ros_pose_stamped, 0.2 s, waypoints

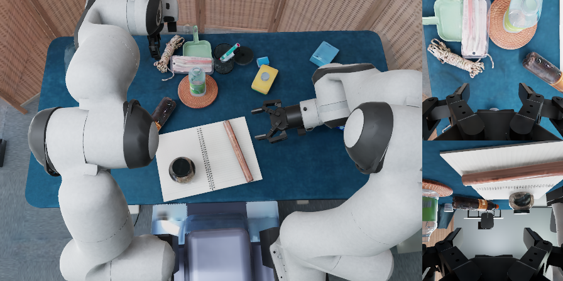R 402 -136 133, -3 94 -34, -100 -3 0, 85. L 668 181 219, -1 1 -100, -100 0 1, 71. Camera 19 35 1126, 32 -2 -95, -6 -100 0
right_pose: {position: {x: 0.4015, y: -0.1357, z: 0.1325}, orientation: {x: -0.586, y: 0.571, z: 0.414, w: 0.400}}
right_gripper: {position: 0.0849}
left_pose: {position: {x: 0.6683, y: 0.1806, z: 0.2192}, orientation: {x: 0.708, y: -0.706, z: -0.006, w: 0.002}}
left_gripper: {position: 0.0706}

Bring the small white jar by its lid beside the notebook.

right_pose: {position: {x: 0.4013, y: -0.1358, z: 0.1325}, orientation: {x: -0.587, y: 0.571, z: 0.413, w: 0.400}}
right_gripper: {position: 0.0847}
left_pose: {position: {x: 0.6561, y: 0.2268, z: 0.2203}, orientation: {x: 0.610, y: -0.792, z: -0.001, w: 0.002}}
left_gripper: {position: 0.0705}
